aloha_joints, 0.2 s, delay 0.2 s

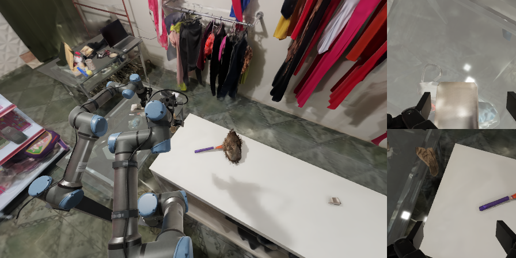R joints -73 -55 -111 -77 83 15, 376 -366 425, 47 1 -88, -2 -100 -2, 88. L joints -99 -153 -38 -75 88 68, 848 21 32, 7 -4 -100, -98 -20 -6, 88. Camera -160 -572 1163, 58 9 -81, 16 -99 0
[-1.734, -2.668, -0.659, -1.305, 1.539, 1.192, 1.00, -1.280, -0.956, -1.934, -1.346, 1.444, 0.266, 1.00]

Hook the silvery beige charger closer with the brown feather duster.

[-1.659, -2.690, -0.591, -1.428, 1.570, 1.287, 1.00, -1.280, -0.956, -1.934, -1.346, 1.444, 0.266, 1.00]
